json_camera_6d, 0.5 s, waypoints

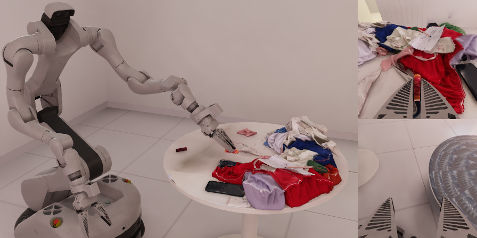R -340 473 1735, 39 92 0, -58 25 -77, 119. L 236 132 1825, 68 73 -5, -41 32 -85, 16. Base. Camera 836, 0 -94 -34
{"right": {"position": [-0.340, 0.473, 1.735], "rotation": [0.710, -0.304, -0.635, -0.583, 0.250, -0.773], "gripper": 0.119}, "left": {"position": [0.236, 0.132, 1.825], "rotation": [0.607, -0.600, -0.521, -0.413, 0.322, -0.852], "gripper": 0.016}, "base": [0.000, 0.000, 0.000]}

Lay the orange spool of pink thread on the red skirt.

{"right": {"position": [-0.340, 0.473, 1.735], "rotation": [0.710, -0.304, -0.635, -0.583, 0.250, -0.773], "gripper": 0.119}, "left": {"position": [0.243, 0.179, 1.749], "rotation": [0.601, -0.604, -0.524, -0.428, 0.310, -0.849], "gripper": 0.012}, "base": [0.000, 0.000, 0.000]}
